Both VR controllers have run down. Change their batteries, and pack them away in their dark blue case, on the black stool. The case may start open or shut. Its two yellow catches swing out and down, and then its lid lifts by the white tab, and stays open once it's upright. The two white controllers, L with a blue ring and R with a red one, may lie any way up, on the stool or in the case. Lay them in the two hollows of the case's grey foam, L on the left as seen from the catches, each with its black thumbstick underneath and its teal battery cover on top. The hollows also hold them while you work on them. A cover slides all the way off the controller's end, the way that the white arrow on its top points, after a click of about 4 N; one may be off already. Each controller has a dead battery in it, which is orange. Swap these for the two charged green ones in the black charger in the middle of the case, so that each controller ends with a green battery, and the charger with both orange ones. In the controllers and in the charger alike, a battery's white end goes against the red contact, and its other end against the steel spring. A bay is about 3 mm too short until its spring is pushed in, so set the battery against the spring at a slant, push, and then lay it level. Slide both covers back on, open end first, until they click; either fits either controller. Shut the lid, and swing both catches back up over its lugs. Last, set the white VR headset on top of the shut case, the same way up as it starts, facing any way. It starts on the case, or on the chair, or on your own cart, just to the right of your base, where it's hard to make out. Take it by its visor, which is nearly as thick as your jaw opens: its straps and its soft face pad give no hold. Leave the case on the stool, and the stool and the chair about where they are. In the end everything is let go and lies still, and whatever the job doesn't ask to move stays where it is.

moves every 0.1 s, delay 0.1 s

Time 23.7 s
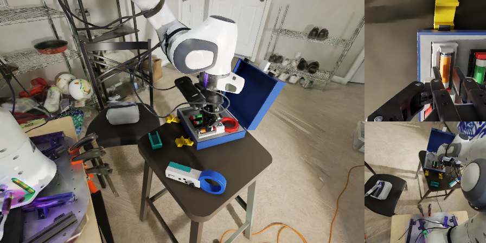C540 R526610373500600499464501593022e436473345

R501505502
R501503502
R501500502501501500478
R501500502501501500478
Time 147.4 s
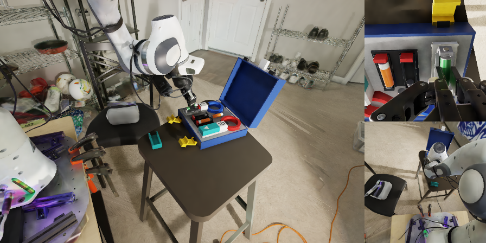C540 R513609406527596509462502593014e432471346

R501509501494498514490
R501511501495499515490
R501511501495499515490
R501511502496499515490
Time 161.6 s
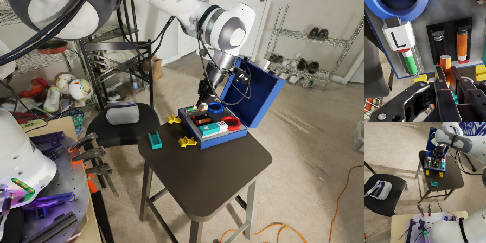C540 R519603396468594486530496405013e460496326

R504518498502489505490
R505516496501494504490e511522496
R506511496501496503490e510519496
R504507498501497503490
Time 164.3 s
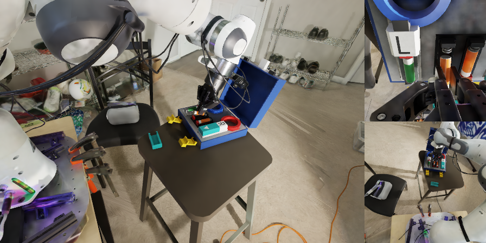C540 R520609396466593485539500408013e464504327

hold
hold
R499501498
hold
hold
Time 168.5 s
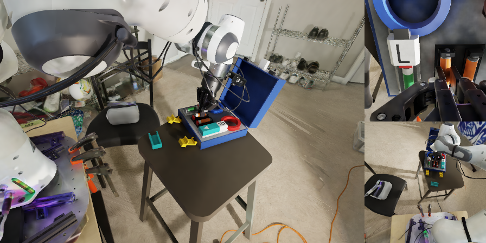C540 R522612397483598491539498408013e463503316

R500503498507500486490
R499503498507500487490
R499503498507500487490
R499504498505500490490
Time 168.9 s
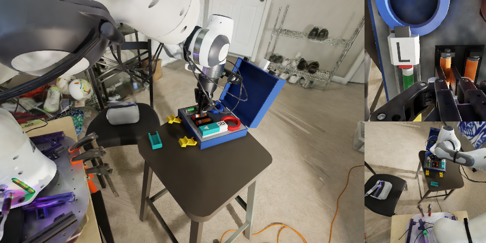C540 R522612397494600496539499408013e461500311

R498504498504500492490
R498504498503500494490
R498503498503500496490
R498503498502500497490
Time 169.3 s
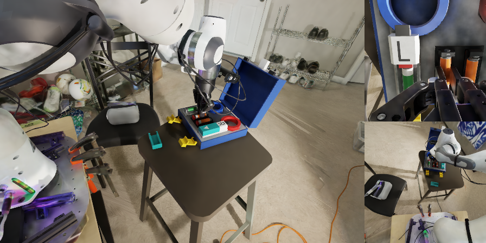C540 R522613397499600498539498408013e459499309

R498503498502500498490
R498503498
R498503498
R498503498
R498503498
R498502498502500496490
R497502497503500494490
R497502497503500495514
R497502498503501496509
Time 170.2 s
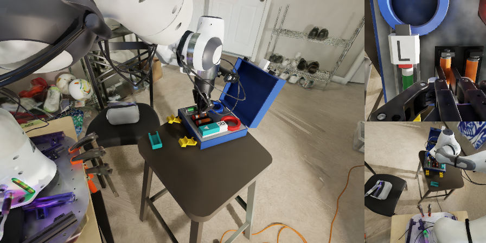C540 R522613397501600498540498408013e459498309

R497502498503501497509
R496502495
R494503492
R494503491
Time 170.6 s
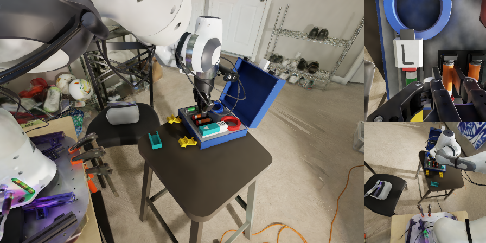C540 R523613398503600502539500408022e458497308

R495501492
R496499493
R498499495
R499499498
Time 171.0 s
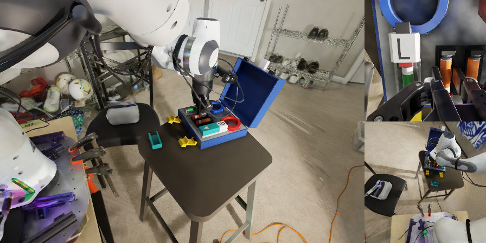C540 R522613396504600501539499408022e457496308

hold
R501499502
R501485502500500501500
R501470502499500503500
R498460500499511504500
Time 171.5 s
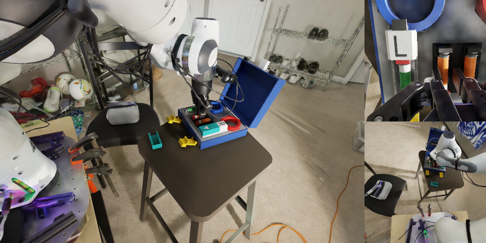C540 R522612396504600501538499408022e456494308

R495455497499520504500
R489464490499541503500
R482474485499558503500
R476483481499570503534
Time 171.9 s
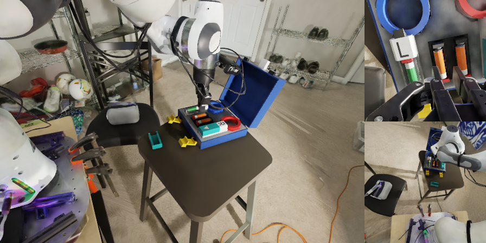C540 R521601395503600501504501400022e451487308

R473486480499575502534e465459514
R474487480499577500531e461457521
R475488477497578499522
R475488475494578499513
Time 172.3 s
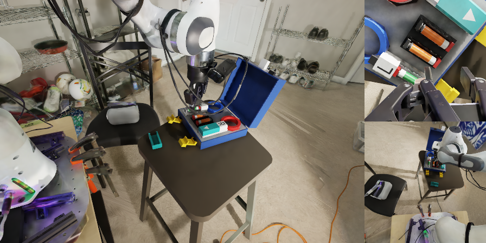C540 R514599390499600500431500428052e443478312

R474489474492577499500
R474491474490577500500
R474493475489576501500
R473495476488575503500
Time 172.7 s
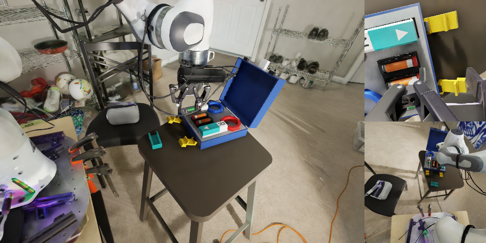C540 R507598380495600494400495502056e434469318

R471496476487573505500e479486525
R470499478488570510500e488492517
R469500480490568514500
R470503484493564518500
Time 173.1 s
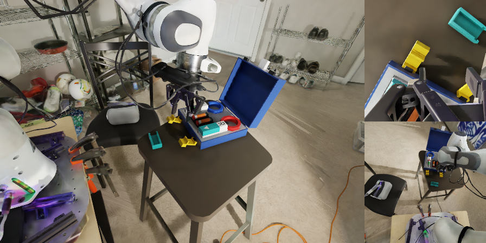C540 R500598371483598492431494572056e429466323

R471506487496561520500
R472509491500557523500
R473511495503555525500
R474513498506552527500
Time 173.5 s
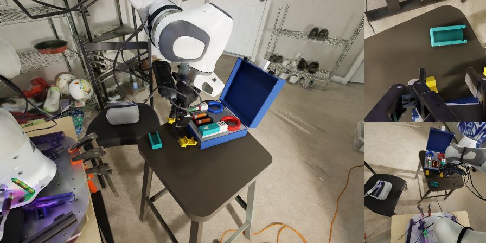C540 R494600364466594507491490599056e429466320

R475515500509550528500
R476515503512548528500
R477515505514546527500e517516470
R478514507515545527500e514515470
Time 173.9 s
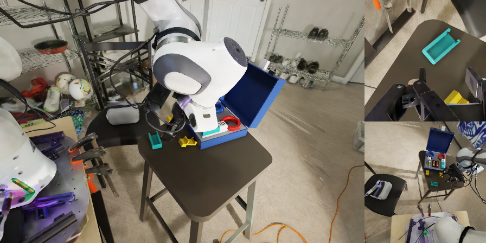C540 R489605359458583536548486587056e431468313

R479513508516545526500
R481513510515542524500
R484513510514539522500
R486515515512530517500
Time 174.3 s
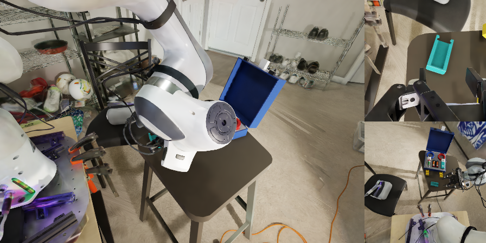C540 R484610356466568565585493552056e432471305

R488517521511522513500
R489519531509511509500
R489519538507504506500
R487517546500499501500
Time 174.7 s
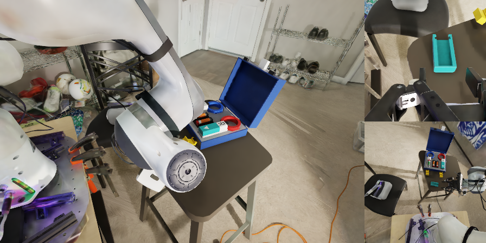C540 R480616357474563574594499533056e434473301

R485515554493497498500
R486502549482496493500
R487490541472496490500
R489478527465496487500
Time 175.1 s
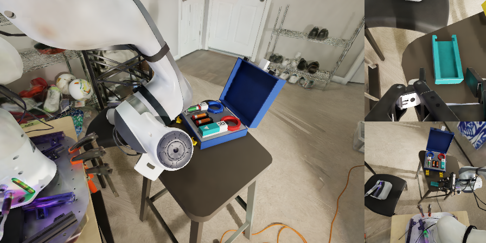C540 R479622366479575563595499532056e433471309

R489471518461496486500
R488472512459496485500
R487477508458496486500
R487485507458496486500
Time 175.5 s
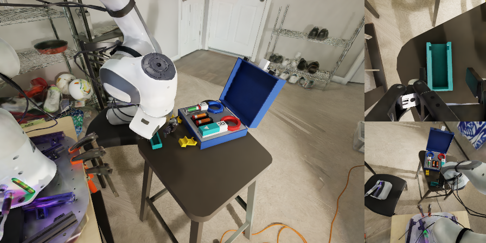C540 R479615368493596526594498533056e421462327

R488493504458497486500e478494526
R491502502455498485500e500502520
R493509502451499483500
R493514502466499489500e521509515
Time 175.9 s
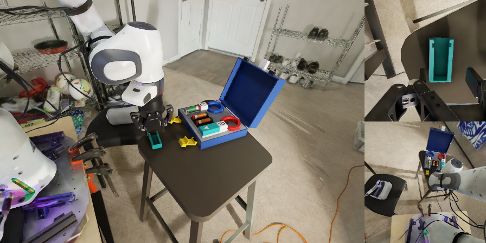C540 R477613368503600497594499535056e412459334

R499515502481498494500e523509508
R505514503502498501500
R505513502520498510500
R503512502533497516500
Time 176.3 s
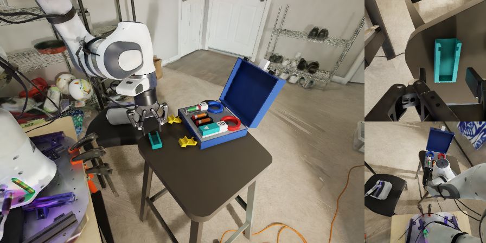C540 R477614369507599489595496532056e413460335

R498511503540495518500
R494510508547493519500e537513448
R492509514553492520500e546520428
R492507520560492520500e554531407
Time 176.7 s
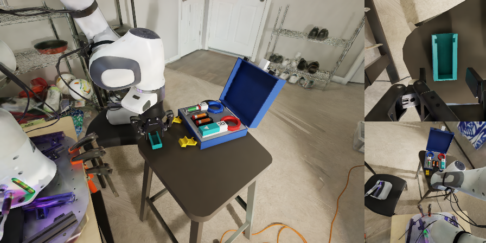C540 R478615364496599513596500530056e417461328

R493503528565492521500e560544389
R500496537570493521500e563559376
R510490543571496518500e562575371
R516488544568498516500
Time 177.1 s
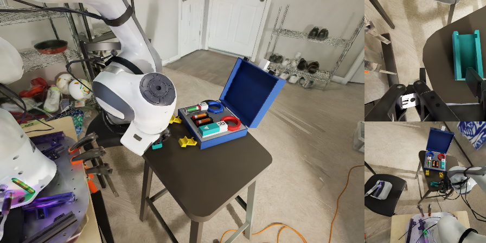C540 R472618361475579555594506533056e427469308

R516489541563499515500
R513490538547498510500
R512491531532496504500
R508490526520495500500
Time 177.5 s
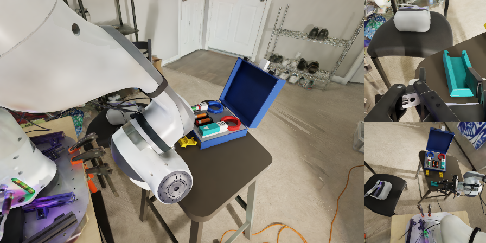C540 R474619366471544585595504531056e437486284

R506488521513494499500
R504488517509494498500
R502488515508493498500
R501490514507494498500
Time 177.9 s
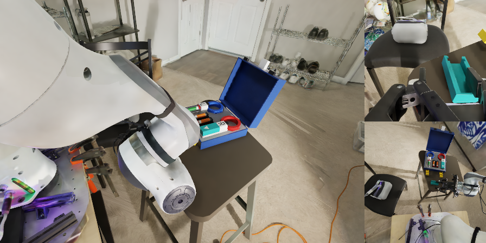C540 R475617369469539587594502533056e439491280

R500493510506496499500
R500496506504499500500
R500498502
R499499499
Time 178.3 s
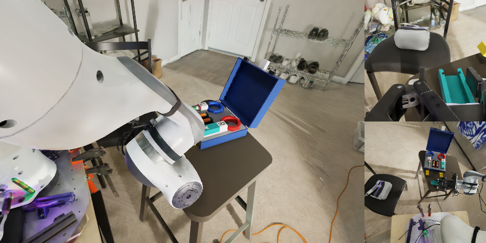C540 R476616372466535587593499536056e441493280

R499499498
R499499497
R499499497
R499499498
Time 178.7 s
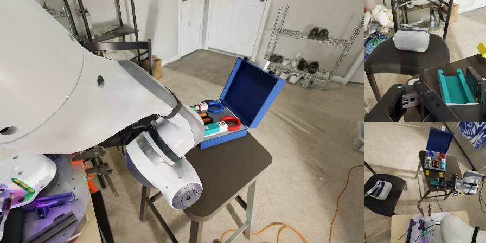C540 R476616372467535588593499536056e441494279

hold
hold
R498500500
R498500500
R498500500
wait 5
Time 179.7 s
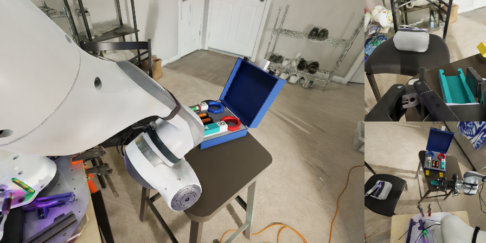C540 R476616371467534588594499535056e440493280

R504501499493498497500
R508501499486497494500
R511503499480497492500
R512504499476496492500
R508507499479497494500
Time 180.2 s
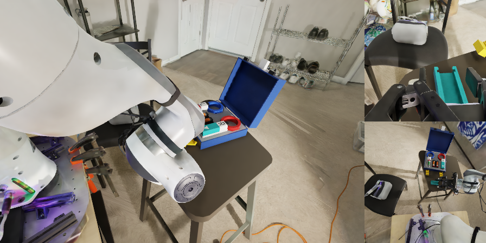C540 R479616371468546583593496538056e440489284

R505510498483498496500
R503513497489500499500
R502515497493501500500
R502515497495502501500
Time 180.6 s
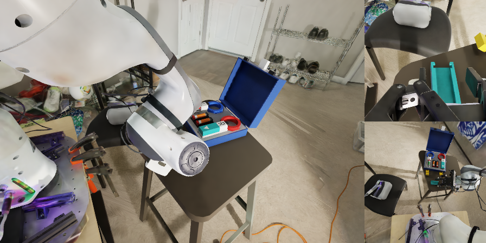C540 R479617371468556576591497541056e439483290

R503515497496502501500
R503515499497501501500
R504515501497501501500
R504516502498501501500
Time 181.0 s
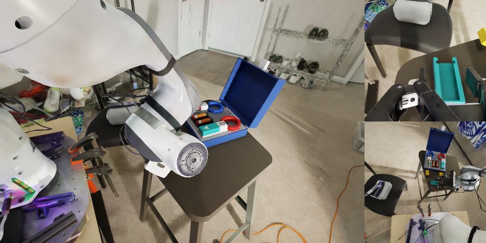C540 R479618370468557576591497541056e439483290

R505515503498502501500
R505513502
R506512502
R506511502
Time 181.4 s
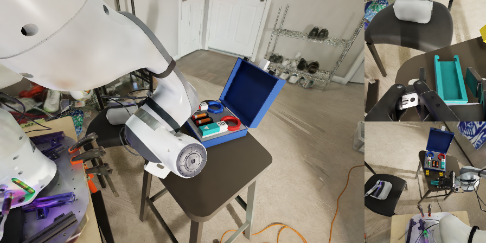C540 R479619370468557575591498541056e440484290

R506510502
R506510502
R505508503
R505506502
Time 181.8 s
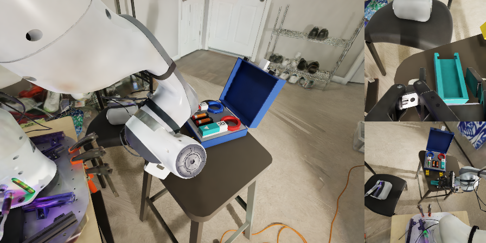C540 R479621370469558575592498540056e441485290

R504503502
R503501500
hold
hold
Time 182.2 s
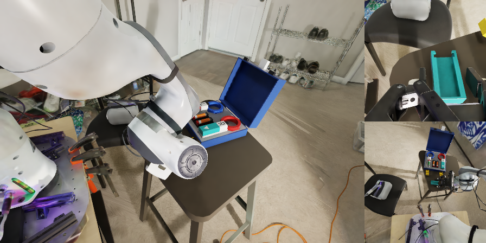C540 R480622371469558575592499539056e442486290

hold
R499498500
R499498500
R499498500
R499498500
R499498500
R499498500
R499498500
R499498500
R499498500
R499498500
R499498500
R499498500
R499498500500499500488
R499499500500499501488
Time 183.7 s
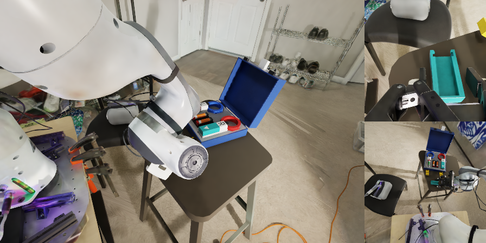C540 R480622371469558575592499539053e442486290

R498499500500499501491
hold
hold
hold
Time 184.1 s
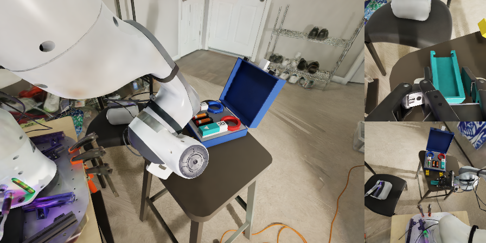C540 R480622371468558575592499540044e442486290

hold
hold
hold
hold
R501501499500500500460
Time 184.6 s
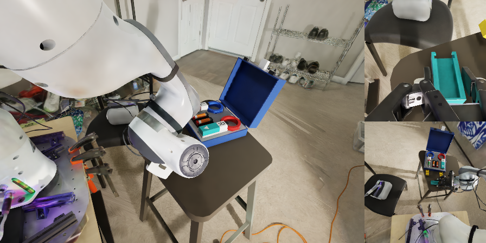C540 R480622371468558575592499540044e442486290

R501501499500500500460
R501501499500500500460
R501501499500501500464
R501501499500501500464
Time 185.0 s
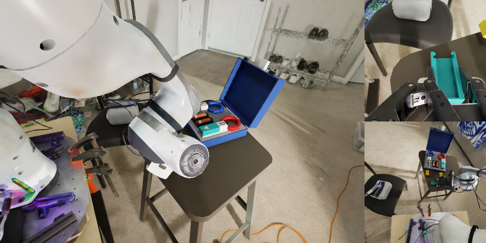C540 R480622371468558575592499540036e442486290

R501501499500500500464
hold
hold
hold
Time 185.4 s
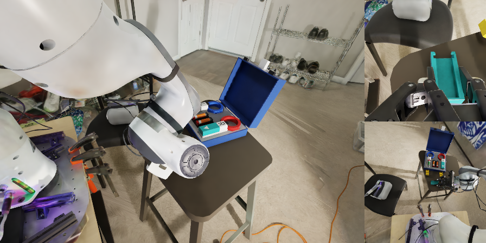C540 R480622371468558575592500540036e442486290

hold
R500492500
R500484500
R499478500492501496490
R499474500486501493490
R496475501479501491490
